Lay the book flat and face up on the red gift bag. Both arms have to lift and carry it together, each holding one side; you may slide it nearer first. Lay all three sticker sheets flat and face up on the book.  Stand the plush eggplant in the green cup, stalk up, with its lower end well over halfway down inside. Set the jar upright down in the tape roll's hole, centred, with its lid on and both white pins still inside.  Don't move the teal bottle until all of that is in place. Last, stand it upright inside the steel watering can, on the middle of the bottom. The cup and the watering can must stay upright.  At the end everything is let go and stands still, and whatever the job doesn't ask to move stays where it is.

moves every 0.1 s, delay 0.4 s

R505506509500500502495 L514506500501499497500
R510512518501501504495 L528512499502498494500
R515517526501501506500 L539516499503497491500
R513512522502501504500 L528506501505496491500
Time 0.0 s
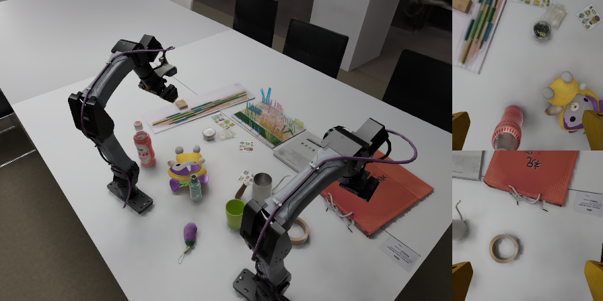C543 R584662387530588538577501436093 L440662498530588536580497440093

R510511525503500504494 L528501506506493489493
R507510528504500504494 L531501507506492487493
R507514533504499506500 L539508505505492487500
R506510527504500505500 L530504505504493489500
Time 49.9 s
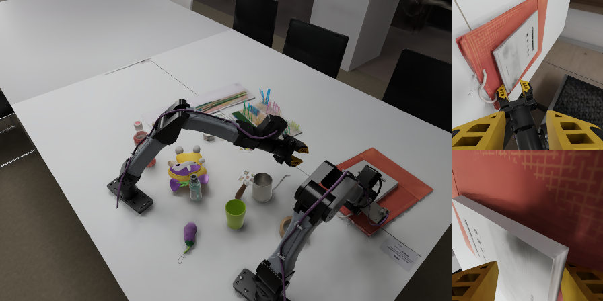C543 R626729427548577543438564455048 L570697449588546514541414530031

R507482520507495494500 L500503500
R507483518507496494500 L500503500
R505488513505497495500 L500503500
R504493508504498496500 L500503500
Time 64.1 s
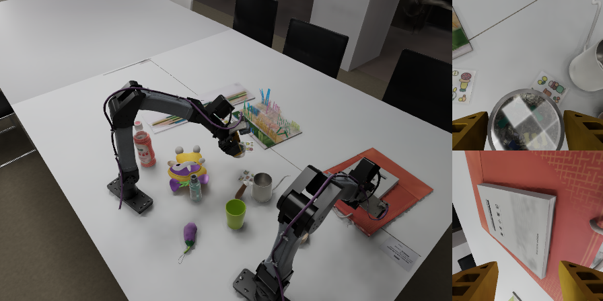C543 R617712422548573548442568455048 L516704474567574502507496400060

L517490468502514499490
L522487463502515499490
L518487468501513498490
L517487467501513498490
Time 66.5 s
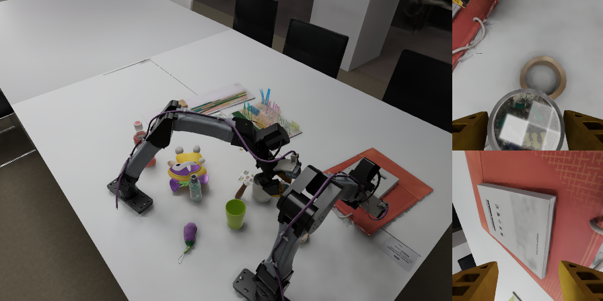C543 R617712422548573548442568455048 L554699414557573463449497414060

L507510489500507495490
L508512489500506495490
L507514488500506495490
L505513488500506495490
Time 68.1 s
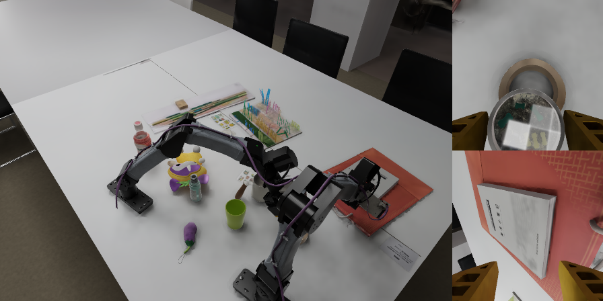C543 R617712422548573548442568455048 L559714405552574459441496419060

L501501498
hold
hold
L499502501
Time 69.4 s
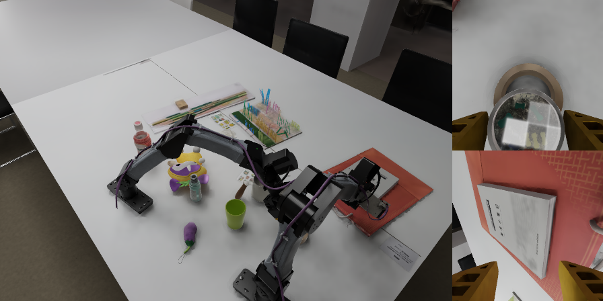C543 R617712422548573548442568455048 L560715403553573456437498422060

L498505503500496503490
L500511505500496502490
L500516505500496502490
L501517504500496502490
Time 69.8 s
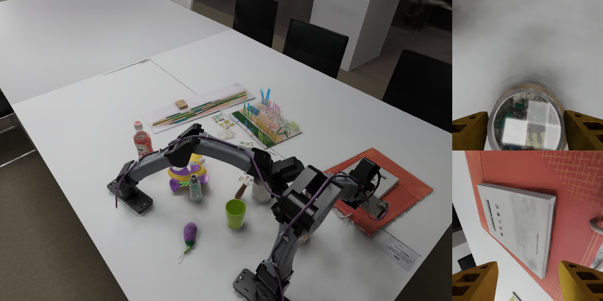C543 R617712422548573548442568455048 L566718397553571454435499424060

L503513504500496500490
L504511504500496500490
L504508504500496500490
L505506504500496500490
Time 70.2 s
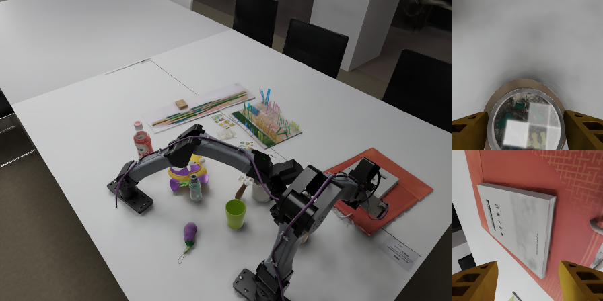C543 R617712422548573548442568455048 L565721397551573454435498424060

L504507504500496500490
L503510504500496500490
L502510504500496501490
L503507504500496501490
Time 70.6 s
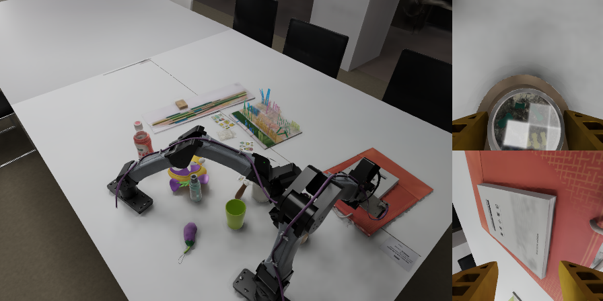C543 R617712422548573548442568455048 L565725397551573454435498424060

L503503504500496500490
L503500504500496500490
L503499504500496500490
L503498504500496500490
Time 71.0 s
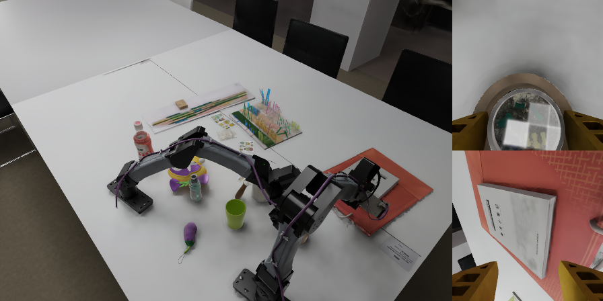C543 R617712422548573548442568455048 L565727397551573454435498424060

L503498504500497500490
L503498503
L502498503
L502498501
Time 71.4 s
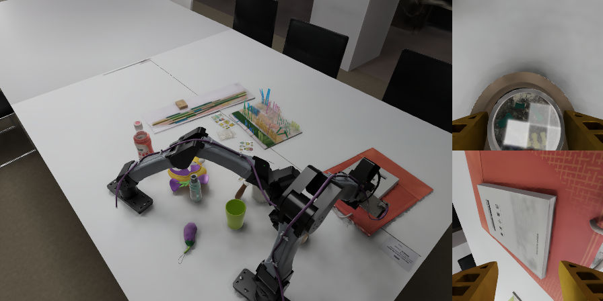C543 R617712422548573548442568455048 L565728397552573454436498423060

L501498501
L501498500
L501498500
L501498500
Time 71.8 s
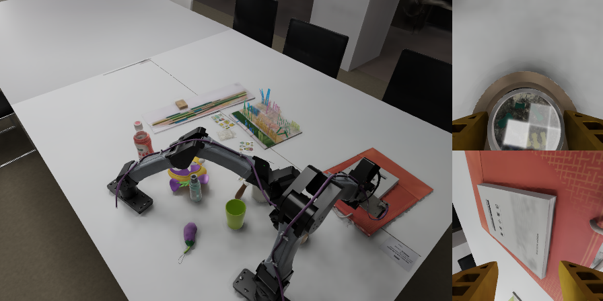C543 R617712422548573548442568455048 L565728398552573456437497422060

L501498500
L501498499
L501498499
L501498500
L501498500
L501498499500500500514
L501498499500500500510
L500500500500500500507
L497505501
L496507501
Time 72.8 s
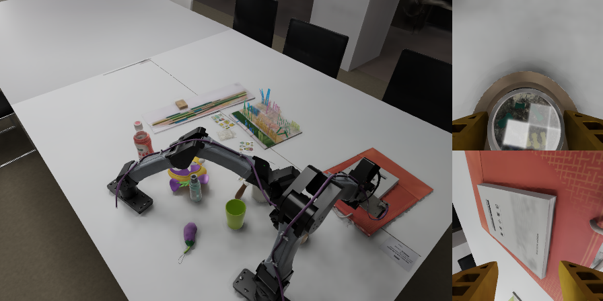C543 R617712422548573548442568455048 L565728398552573456438498422060

L496507500
L496506501
L496506501
L496506501
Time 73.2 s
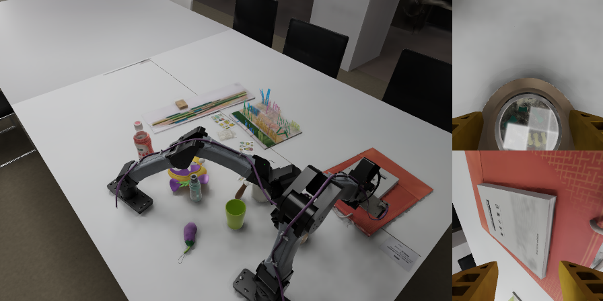C543 R617712422548573548442568455048 L566726398554572456437499422070

L497504500
hold
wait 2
L500485500
L500469500
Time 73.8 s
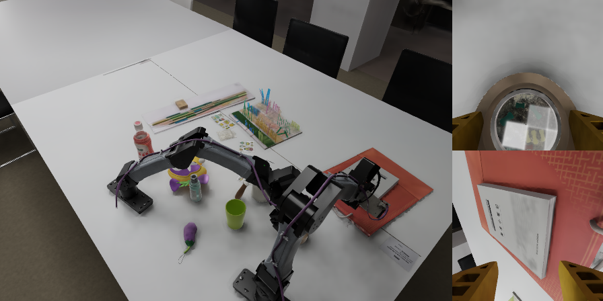C543 R617712422548573548442568455048 L565727398553573456437498422070

L500455501500498500500
L500441502500497499500
L499441503500496499500
L494438508500494499500
L491433512500493498500
L490424515499491497500
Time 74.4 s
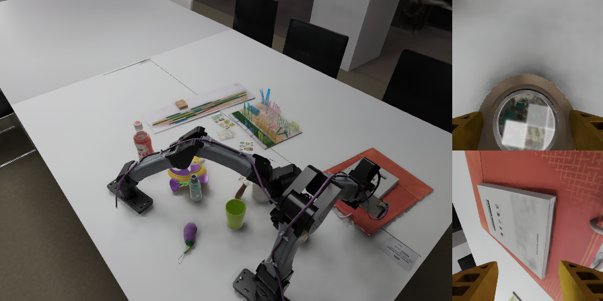C543 R617712422548573548442568455048 L566724398552573456438497422070

L493429511499493495500
L492430517499491495493
L488435524499489496493
L485436530499487497500
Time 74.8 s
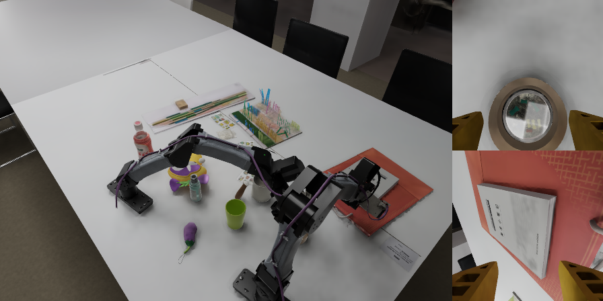C543 R617712422548573548442568455048 L565716399552574459441496419070

L487446526499489497500
L483460532500486500500
L479475538500484504500
L477483541500482506500
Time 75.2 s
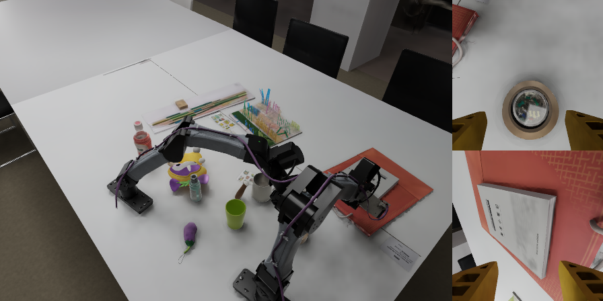C543 R617712422548573548442568455048 L563702402558572462447498415063

L478483547500480505493
L478481548500479503493
L478480544500480502500
L480480544500480501500
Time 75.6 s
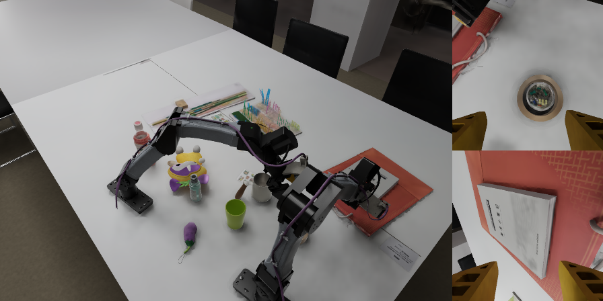C543 R617712422548573548442568455048 L560695411561573469457497410063

L481481545500479501500
L483482542500480500500
L483484544500480500493
L482485545501479500493
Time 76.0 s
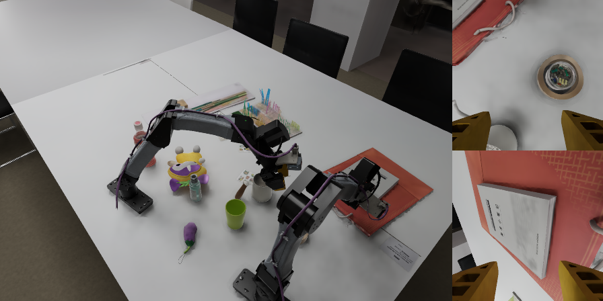C543 R617712422548573548442568455048 L553697425560577480475494403057

L483484542501480499500
L483484543501479498500
L483485544501479498500
L485484542502480497500
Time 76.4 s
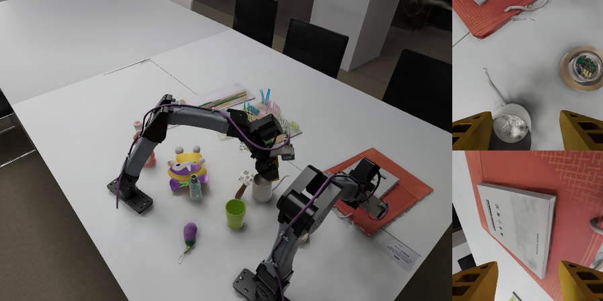C543 R617712422548573548442568455048 L547699437558581491494493400052

L486485544502479497493
L486486544502479497493
L486485541502480497500
L485486543503479497500
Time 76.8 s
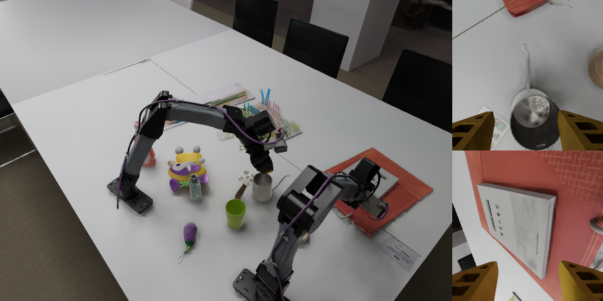C543 R617712422548573548442568455048 L541702449555584502513494401050

L484486544503478497500
L485485541503480497500
R490496511497496500500 L485485541504480496493
R481492522494493501500 L484485541504480496493
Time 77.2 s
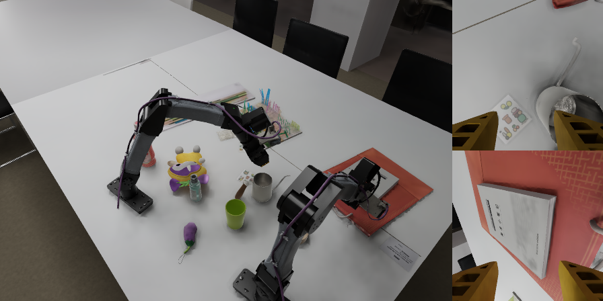C543 R617712422548573548442568455048 L536705461551585512531495405044

R474488530491490501500 L483486541504479496500
R467490531488489501496 L483485543505479496500
R463497523485489502500 L484484543505479496500
R462504517483490503500 L483485543505479496500
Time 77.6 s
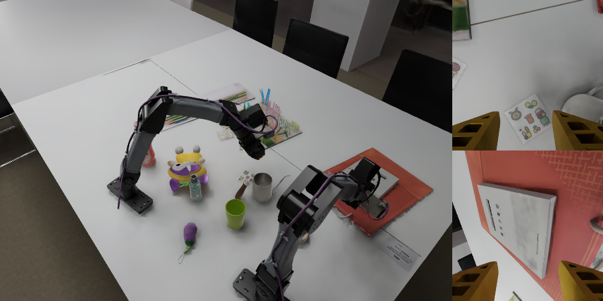C543 R617712423548573549442568454048 L530708472546586522548496413039

R473508506485494503500 L488485531504484496500
R472507505485494501500 L487487531505484497493
R469506506485493500500 L486490533505483498493
R462503513484490500500 L483493539505481498500
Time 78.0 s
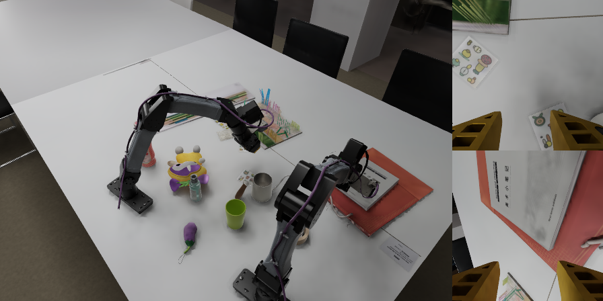C543 R607705436542575551450566444045 L525709483540586531564498423037

R471503508487492500500 L486493533504485498500
R472504505486493499493 L486496534504484499500
R470506503485492499493 L486499534504483499500
R464505507484490498500 L484502539505481500500
